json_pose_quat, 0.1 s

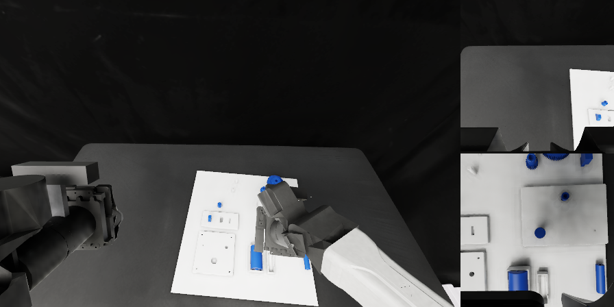R 309 -108 90, 33 -3 -94, -14 -99 -2, 63. L 341 248 235, 76 -1 -64, -2 -100 0, 27. Camera 187 33 632, 63 -6 -77, -5 -100 4
{"right": {"position": [0.309, -0.108, 0.090], "rotation": [0.004, 0.983, -0.073, 0.169], "gripper": 0.063}, "left": {"position": [0.341, 0.248, 0.235], "rotation": [0.002, 0.907, -0.008, 0.421], "gripper": 0.027}}

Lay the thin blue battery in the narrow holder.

{"right": {"position": [0.294, -0.149, 0.077], "rotation": [0.011, 0.987, -0.058, 0.152]}}
